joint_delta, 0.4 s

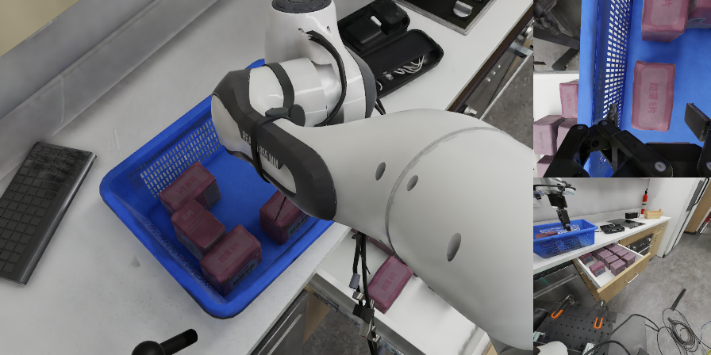R joints 8 15 11 -107 1 113 58, 539 202 123, -18 2 -98, 62 78 -10, 74. Camera 146 204 851, 49 5 -87, 3 -100 -4

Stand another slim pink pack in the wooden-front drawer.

R508533497525481506524499
